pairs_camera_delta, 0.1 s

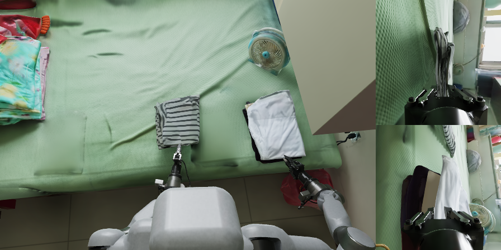R 490 166 1425, -40 -58 71, -6 -76 -65, 21. L -43 111 1499, 12 -82 56, -2 -57 -82, 20. Camera 1504, -1 -38 -92

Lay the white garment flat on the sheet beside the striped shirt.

R: position x=-1 y=+1 z=+1 rotation rx=-0.1 ry=-0.1 rz=+0.1 grip=-21 | L: position x=+0 y=-2 z=-3 rotation rx=+0.3 ry=+0.0 rz=+0.0 grip=-20
